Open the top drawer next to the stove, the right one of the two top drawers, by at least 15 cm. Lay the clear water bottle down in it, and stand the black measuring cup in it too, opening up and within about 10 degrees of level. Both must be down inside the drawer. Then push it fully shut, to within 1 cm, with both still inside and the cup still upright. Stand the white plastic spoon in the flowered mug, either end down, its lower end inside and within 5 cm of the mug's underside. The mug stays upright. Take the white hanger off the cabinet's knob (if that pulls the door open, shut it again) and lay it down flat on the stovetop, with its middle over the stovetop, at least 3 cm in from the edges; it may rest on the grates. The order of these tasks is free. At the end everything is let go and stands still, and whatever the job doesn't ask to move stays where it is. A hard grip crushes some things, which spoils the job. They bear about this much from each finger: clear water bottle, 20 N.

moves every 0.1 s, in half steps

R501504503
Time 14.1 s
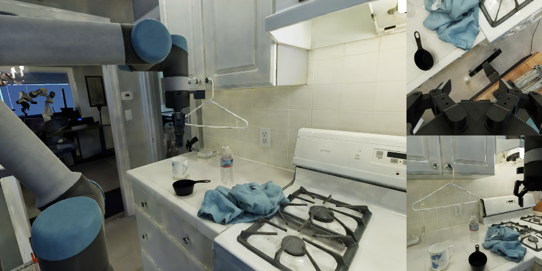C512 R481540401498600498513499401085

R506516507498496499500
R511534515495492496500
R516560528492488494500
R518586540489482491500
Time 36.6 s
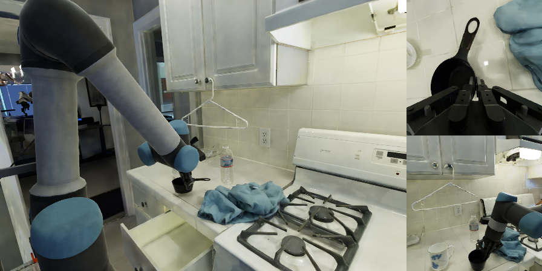C512 R479600450504595532552525419005

R503450503
R503448503
R503458503
R503470503
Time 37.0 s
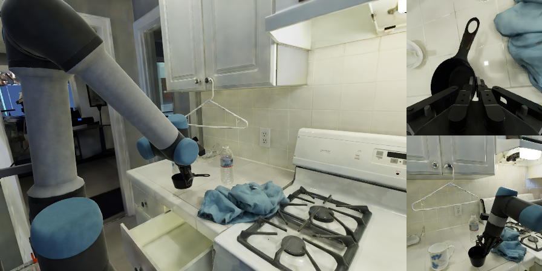C512 R479595450504595532552525419005

R503480503
R503486503
R503490503
R503492503
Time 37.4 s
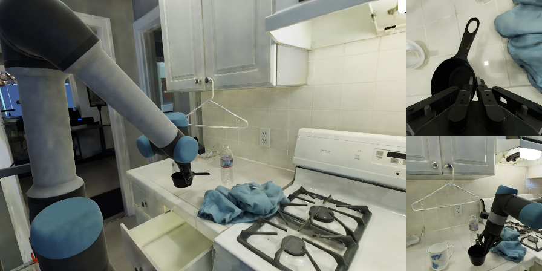C512 R479594450504595532552525419005

R503492503
R503494503
R501496503
hold
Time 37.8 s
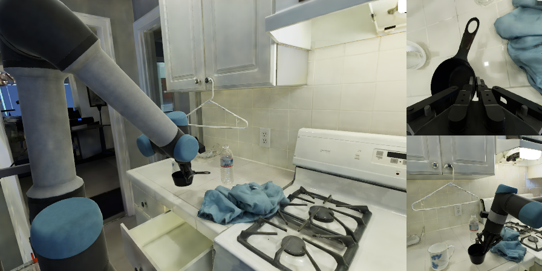C512 R479592450504595532553525419005

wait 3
R495502496497502501496
R486502488497508501496
R472502473495518502496
R455504457495530502496
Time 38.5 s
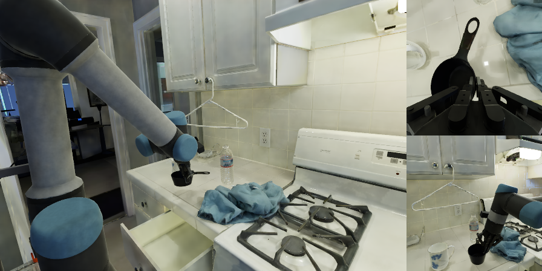C512 R478592449505595531550525417005

R438506440493544501496
R425508421493554501496
R415510408493564501496
R409514395496570500496
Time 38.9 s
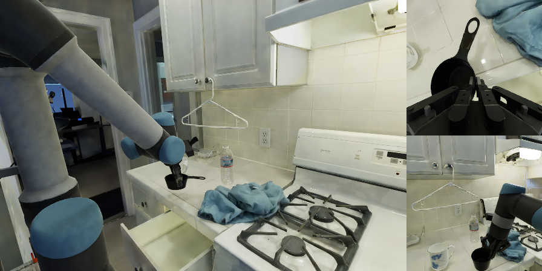C512 R470593441510596527531523408005

R409516386496574498496
R411520381499578497496
R415522380502576496496
R423524383504574495496
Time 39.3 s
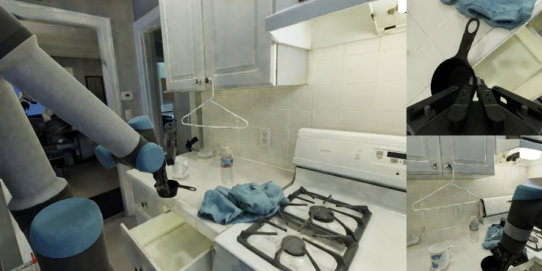C512 R459595428518596522501522402005

R433524390504568495496
R445524403504560495496
R456520419504550495496
R469516439504536495496
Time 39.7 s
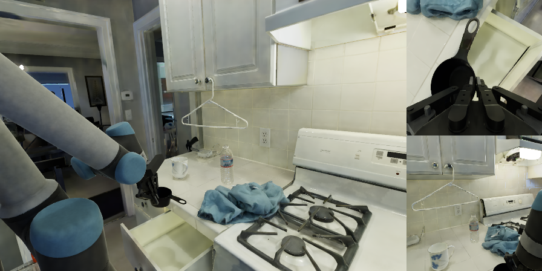C512 R452597416525595518477524406005

R480512459503524497496
R489508474503514499496
R494506484501508498496
R497504492
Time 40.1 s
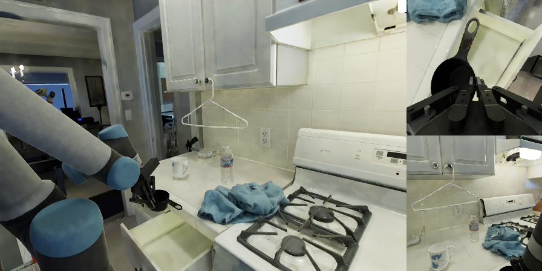C512 R450598413528595517470526408005

R498504495
R500504496
R500504496
R499504497
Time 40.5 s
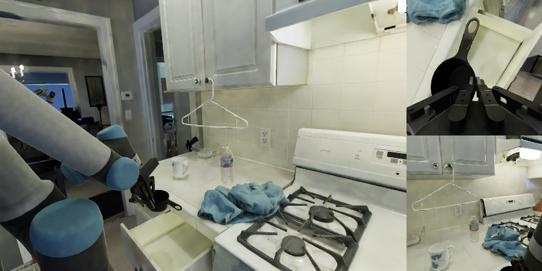C512 R450598412528594517469526408005

hold
hold
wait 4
R501502503
R503510508
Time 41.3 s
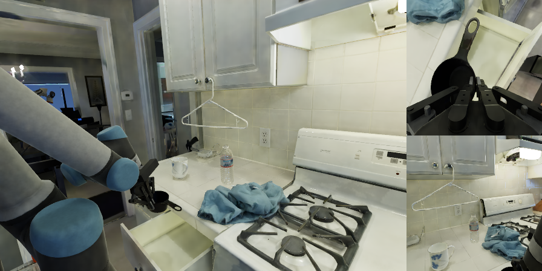C512 R450599412528594517469525408005

R507524514
R509540521
R511558526
R510574528
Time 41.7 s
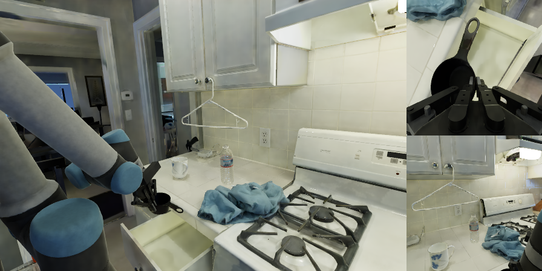C512 R451602414528594517469525408005

R506586526
R503596523
R499602517
R494604510
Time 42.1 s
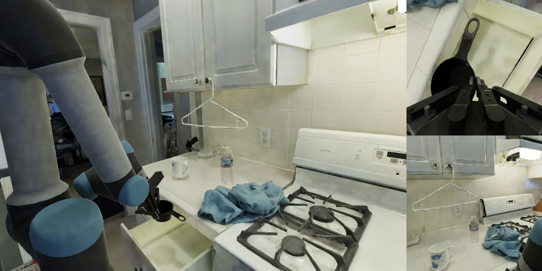C512 R451614418528594517469525408005

R490600502
R486592496
R486580492500498500496
R487566490
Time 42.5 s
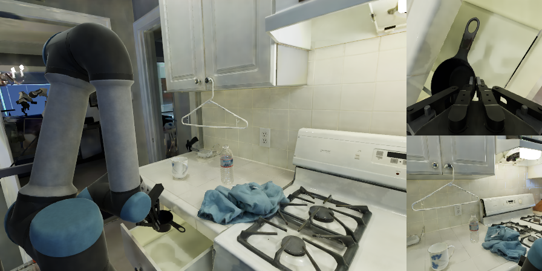C512 R450624418528594517469525408005

R489548491
R492532494
R495518496
R497510497
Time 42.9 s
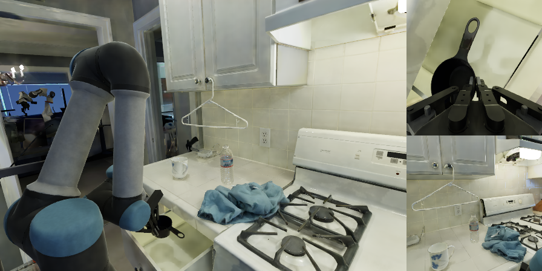C512 R449630417528594517470525408005

R498504499
hold
hold
R504508506
R515530521
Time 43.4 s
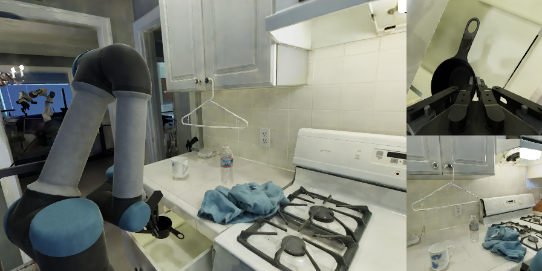C512 R449630417528595517470525408005

R528560538
R538588550
R541604554
R535596545
